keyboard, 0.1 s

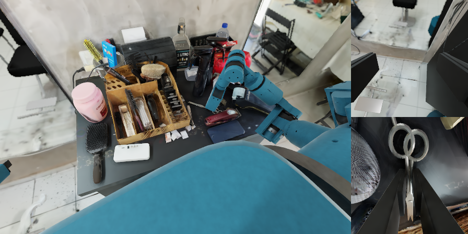R 179 632 519, -12 99 8, -40 3 -92, 8. L -636 607 199, -37 64 67, 87 -1 49, 72. Base. Head -30 54. Camera 650, 2 81 59, 100 -2 0

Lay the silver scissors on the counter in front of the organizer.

R> d4 r4 s5 k1 x7
